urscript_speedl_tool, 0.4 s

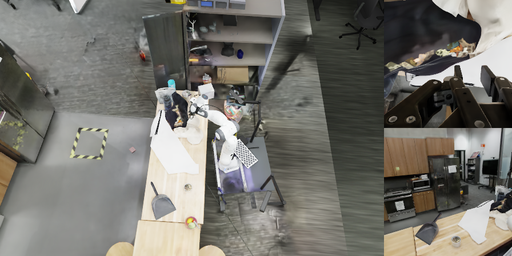R -38 2498 1457, -42 91 0, 10 5 -99, 30. Camera 2787, -1 89 46, 100 1 0

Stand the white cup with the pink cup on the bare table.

speedl(in_tool([0.063, -0.276, -0.002, 0.12, -0.11, 0.22]), a=5)
rq_move(168)
